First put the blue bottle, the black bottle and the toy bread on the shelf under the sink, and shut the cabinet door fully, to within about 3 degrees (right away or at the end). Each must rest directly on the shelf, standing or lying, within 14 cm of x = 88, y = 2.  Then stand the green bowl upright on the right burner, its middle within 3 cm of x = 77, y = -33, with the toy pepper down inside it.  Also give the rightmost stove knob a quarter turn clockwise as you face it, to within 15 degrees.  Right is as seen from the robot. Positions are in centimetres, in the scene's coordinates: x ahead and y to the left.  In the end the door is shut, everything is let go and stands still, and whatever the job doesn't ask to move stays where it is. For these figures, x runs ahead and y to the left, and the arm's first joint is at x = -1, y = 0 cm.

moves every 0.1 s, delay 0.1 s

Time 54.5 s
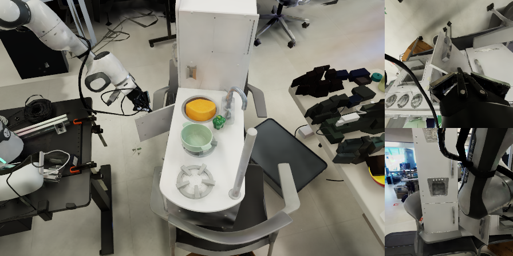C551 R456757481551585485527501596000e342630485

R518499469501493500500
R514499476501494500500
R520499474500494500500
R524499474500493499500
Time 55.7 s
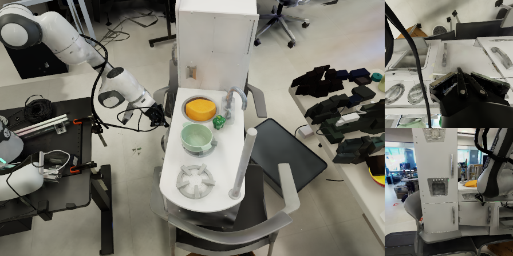C551 R477754460552585493513500599000e364627461

R525512499500497500500
R524513499499497500500
R520513499
R515513500
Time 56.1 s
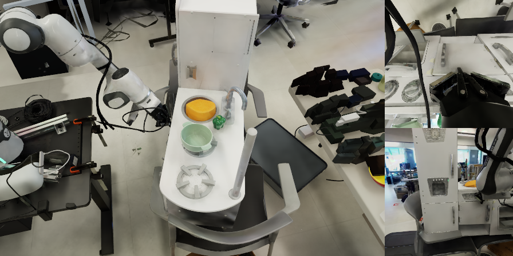C551 R483753459553585494511500599000e367628458

R497508502
R482501503
R480500503
R473481499500499500534
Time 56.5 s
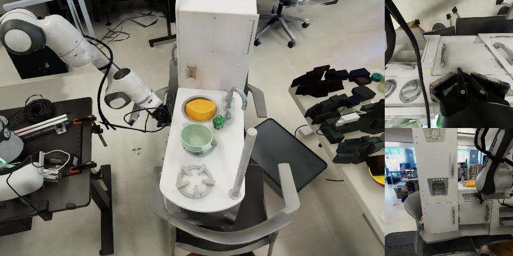C551 R483754459552585494510500599000e367628458

R470463495500499500534
R472442488500499500531
R474428483499499500523
R474422481499500502514
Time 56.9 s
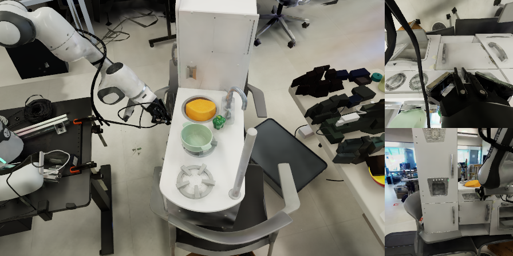C551 R479743459554584495510500600024e361620457

R473422481500500503505
R473424483500499503500
R474426484
R475427484
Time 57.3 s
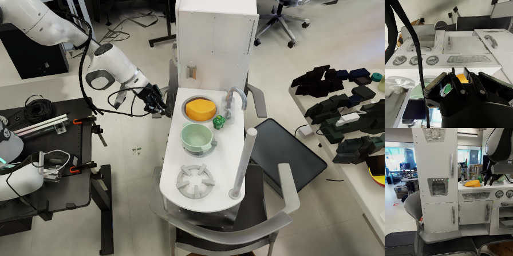C551 R475718453554584494510500599033e347605453

R476427484
R481451491
R485474497
R490493501
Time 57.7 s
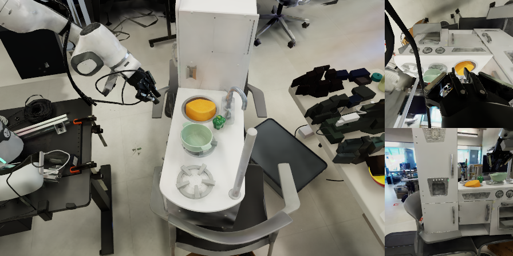C551 R471697448553585495509500600033e334596445

R495502502
R499503502
hold
R502499500
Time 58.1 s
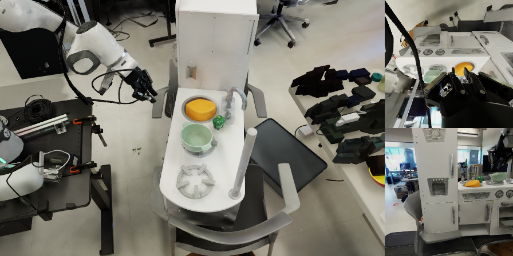C551 R468697448552585496509499600033e332594443

R503499499
R503499498
R503500499
R503500499
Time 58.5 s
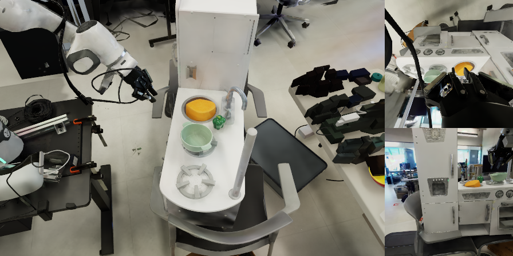C551 R468697448552585496509500600033e332594443

R503500500
R503499500
R503498500
R503498500
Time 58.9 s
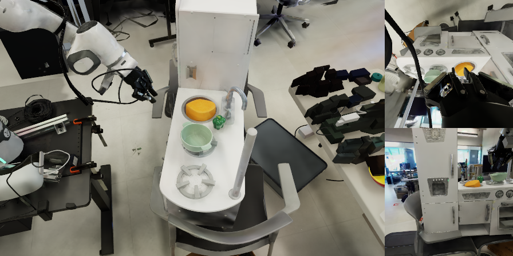C551 R468697448552585495509500600033e332594444

R502498500
R502499500
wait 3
R502500496500501500500e502501503
R508500486498503501500e506505508
R516500471497506502500e512510517
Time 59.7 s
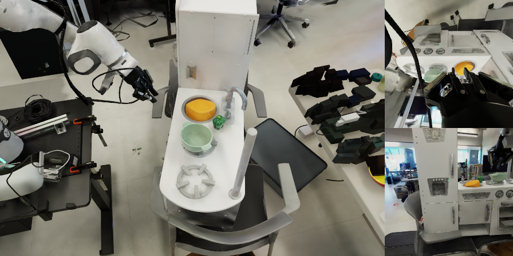C551 R469697448553585494510501600033e333595445

R525500457495509503500e520517527
R533499448494509504500e528525536
R540497445493509504500e534534543
R545495448493507504500e539543547
